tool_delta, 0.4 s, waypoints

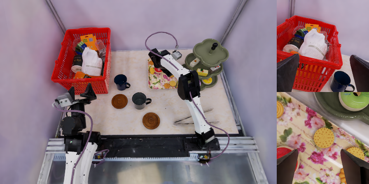R 189 874 669, 62 66 42, 54 3 -84, 73. L -298 608 375, -15 -31 94, 97 -25 8, 86. Camera 954, -3 87 49, 100 4 0

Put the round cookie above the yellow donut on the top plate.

R502509500496502497499 L500500500
